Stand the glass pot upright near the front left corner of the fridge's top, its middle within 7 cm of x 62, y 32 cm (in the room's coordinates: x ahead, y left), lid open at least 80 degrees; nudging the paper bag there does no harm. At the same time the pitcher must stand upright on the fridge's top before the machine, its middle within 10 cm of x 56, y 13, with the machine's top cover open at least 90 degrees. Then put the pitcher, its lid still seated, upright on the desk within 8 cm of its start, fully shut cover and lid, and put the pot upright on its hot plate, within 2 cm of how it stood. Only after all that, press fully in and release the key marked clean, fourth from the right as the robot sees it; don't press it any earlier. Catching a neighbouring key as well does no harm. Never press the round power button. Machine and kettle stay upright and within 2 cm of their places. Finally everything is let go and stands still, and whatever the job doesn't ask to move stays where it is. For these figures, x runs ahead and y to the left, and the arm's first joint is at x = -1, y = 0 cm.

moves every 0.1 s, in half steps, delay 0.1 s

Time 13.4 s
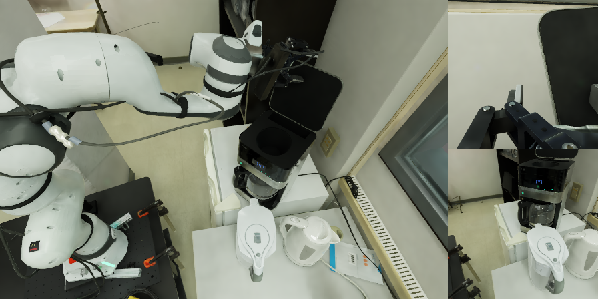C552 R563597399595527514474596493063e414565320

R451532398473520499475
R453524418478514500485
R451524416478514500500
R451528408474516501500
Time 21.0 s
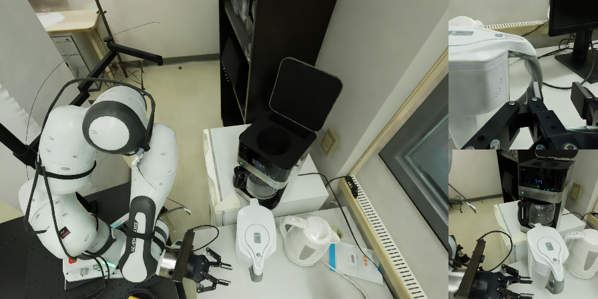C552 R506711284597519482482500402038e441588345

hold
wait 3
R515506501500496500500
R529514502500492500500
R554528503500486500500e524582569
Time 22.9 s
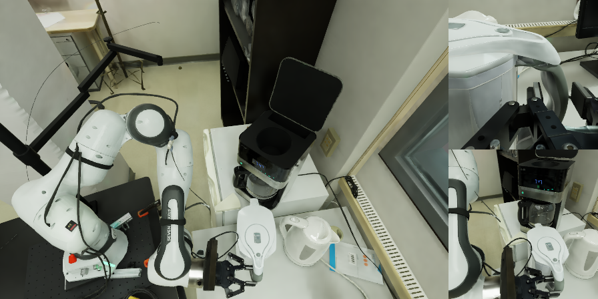C552 R528718286598517497497501400038e442621369

R525516491e478580541
R525516493
R522518498
R515518495e483566526
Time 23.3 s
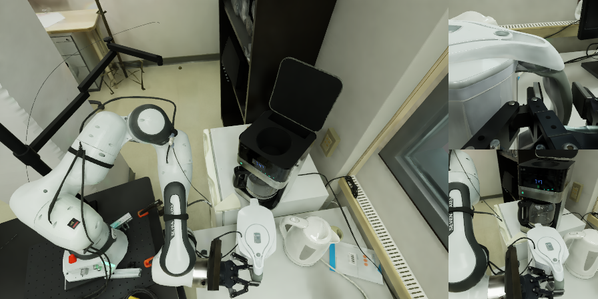C552 R530719285598517497496501400038e440626372

R513516493e487554519
R509514494
R507514496
R505514495
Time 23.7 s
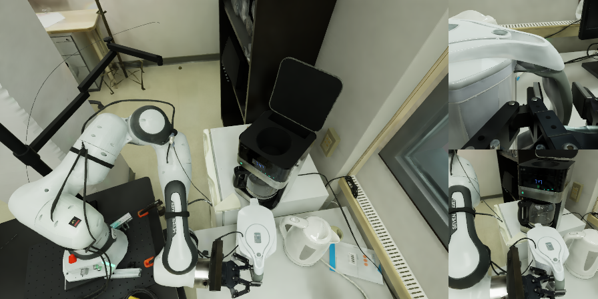C552 R531719285598517497497501400038e438631375

R505514495
R505512495
R503510495
R502506498
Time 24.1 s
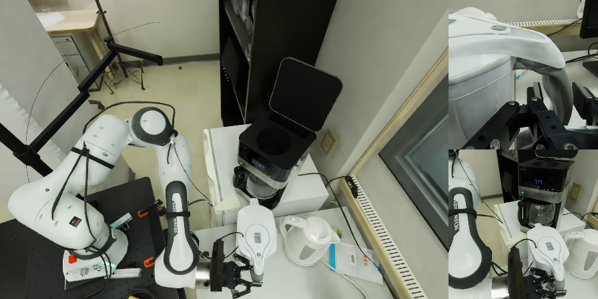C552 R532720285598518498498500400038e437634376

R500504498
hold
hold
hold
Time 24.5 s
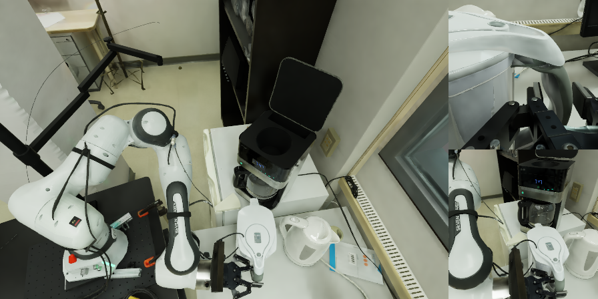C552 R532721284598518498498500400038e437635376

R498500500502502500462
R498500500502502500462
R498500500502502500467
R498500500500500500475
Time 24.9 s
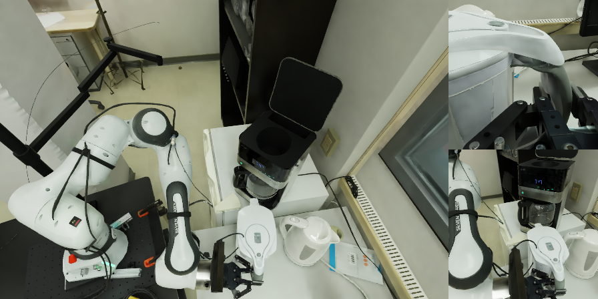C552 R532721284598518497497500400025e438635376

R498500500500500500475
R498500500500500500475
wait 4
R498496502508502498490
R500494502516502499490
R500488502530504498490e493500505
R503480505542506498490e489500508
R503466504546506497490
